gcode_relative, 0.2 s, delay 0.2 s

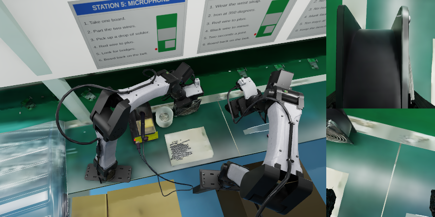R 274 -274 199, 46 27 -84, 49 -87 -1, 94. L 328 -84 101, 14 -45 -88, -95 -30 1, 41. Camera -102 6 824, 47 3 -88, 6 -100 0

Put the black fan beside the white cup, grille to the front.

T1 G91 G1 X0.0 Y0.0 Z0.0 A0.0 B0.0 C0.0 S94.0
T2 G91 G1 X-2.6 Y-0.5 Z-4.6 A0.0 B0.1 C0.1 S34.4
